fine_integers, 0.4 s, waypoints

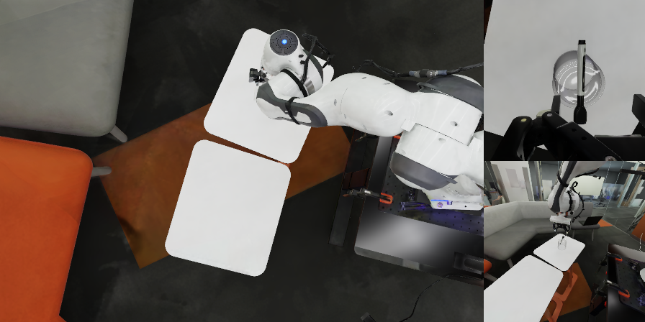R 583 -175 151, 2 2 -100, 98 19 2, 78. Camera 584 212 1453, 2 -9 -100, -97 -24 0
58306,-17533,15112,19985,24193,378,7836

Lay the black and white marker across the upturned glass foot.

57176,-17405,20664,20166,24085,83,8811
